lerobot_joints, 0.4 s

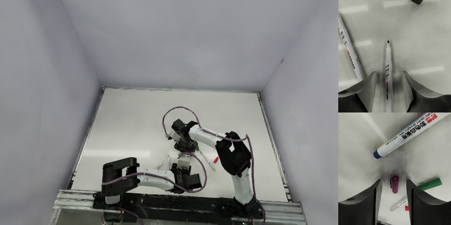R joints 45 121 84 -53 1 -18, 268 -70 15, 1 1 -100, 87 -50 0, 38. L joints -79 104 57 -28 -39 -67, 139 -14 18, 63 -7 -77, -12 -99 0, 38. Camera -118 25 978, 57 4 -82, 5 -100 -1
{"right_j1.pos": 45.0, "right_j2.pos": 120.5, "right_j3.pos": 83.9, "right_j4.pos": -52.5, "right_j5.pos": 0.7, "right_j6.pos": -18.2, "right_grip.pos": 43, "left_j1.pos": -78.9, "left_j2.pos": 104.3, "left_j3.pos": 57.2, "left_j4.pos": -28.3, "left_j5.pos": -38.9, "left_j6.pos": -67.1, "left_grip.pos": 43}

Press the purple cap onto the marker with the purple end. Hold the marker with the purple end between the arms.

{"right_j1.pos": 45.0, "right_j2.pos": 120.9, "right_j3.pos": 83.9, "right_j4.pos": -52.5, "right_j5.pos": 0.7, "right_j6.pos": -18.2, "right_grip.pos": 38, "left_j1.pos": -79.0, "left_j2.pos": 104.3, "left_j3.pos": 57.0, "left_j4.pos": -28.5, "left_j5.pos": -39.0, "left_j6.pos": -67.2, "left_grip.pos": 38}
